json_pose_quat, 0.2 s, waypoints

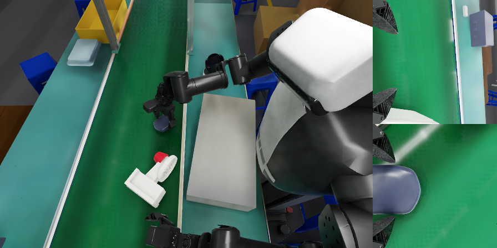R 459 -296 14, 18 19 -96, 72 -69 0, 92. L 479 232 118, 79 -10 -61, -14 -99 -2, 92. Camera 311 245 922, 2 -52 -85, -100 -3 0
{"right": {"position": [0.459, -0.296, 0.014], "rotation": [0.050, -0.912, -0.387, -0.123], "gripper": 0.092}, "left": {"position": [0.479, 0.232, 0.118], "rotation": [0.023, 0.893, -0.068, 0.444], "gripper": 0.092}}

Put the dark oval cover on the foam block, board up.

{"right": {"gripper": 0.052}}
